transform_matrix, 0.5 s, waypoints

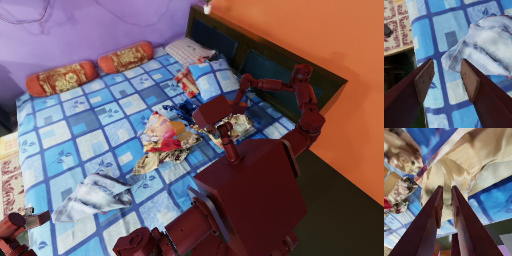R 436 -417 178, 6 14 -99, -61 -78 -15, 9. L 485 742 219, 51 -8 -86, -29 -95 -8, 34. Camera -87 306 1127, 50 -38 -78, -59 -81 1
right matrix: 0.793 -0.606 0.057 0.436 -0.607 -0.781 0.145 -0.417 -0.043 -0.150 -0.988 0.178; gripper: 0.009
left matrix: 0.813 -0.288 0.507 0.485 -0.285 -0.955 -0.084 0.742 0.508 -0.076 -0.858 0.219; gripper: 0.034

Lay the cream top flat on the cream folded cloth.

right matrix: 0.793 -0.605 0.062 0.436 -0.608 -0.791 0.059 -0.397 0.014 -0.085 -0.996 0.154; gripper: 0.000
left matrix: 0.813 -0.284 0.508 0.485 -0.282 -0.956 -0.082 0.742 0.509 -0.076 -0.857 0.219
